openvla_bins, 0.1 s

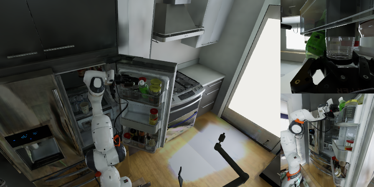R -31 -89 1059, 93 4 35, -27 -55 79, 64. Camera 1295, 0 -82 -58

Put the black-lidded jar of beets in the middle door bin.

127 122 125 129 124 122 68
